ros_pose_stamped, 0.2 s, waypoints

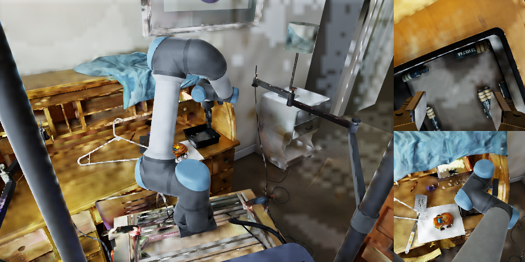R 571 -242 128, 7 -8 -99, -98 16 -8, 56. Camera -622 163 816, 83 -23 -51, -27 -96 0
pose: {position: {x: 0.5712, y: -0.2425, z: 0.1276}, orientation: {x: -0.647, y: 0.761, z: -0.053, w: 0.003}}
gripper: {position: 0.0560}

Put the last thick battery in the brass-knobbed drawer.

pose: {position: {x: 0.5434, y: -0.2666, z: 0.0771}, orientation: {x: -0.740, y: 0.670, z: -0.044, w: -0.039}}
gripper: {position: 0.0557}
